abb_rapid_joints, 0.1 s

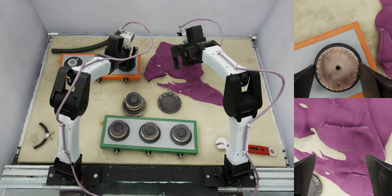R joints 17 121 99 -33 -1 -1, 497 -152 97, 55 18 -82, 31 -95 0, 87. L joints -18 121 85 -2 1 1, 532 123 80, 74 -27 -62, -33 -94 0, 72. Camera -175 32 962, 49 -1 -87, 1 -100 1
T_ROB_R: MoveAbsJ [17.4,121.1,99.4,-32.5,-0.7,-1.0], vmax, fine, tool0;
T_ROB_R: g_MoveTo 86.7;
T_ROB_L: MoveAbsJ [-18.4,121.1,85.4,-1.8,0.8,0.6], vmax, fine, tool0;
T_ROB_L: g_MoveTo 72.5;

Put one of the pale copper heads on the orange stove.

T_ROB_R: MoveAbsJ [16.6,125.5,102.1,-29.5,0.0,0.1], vmax, fine, tool0;
T_ROB_R: g_MoveTo 88.0;
T_ROB_L: g_MoveTo 56.1;
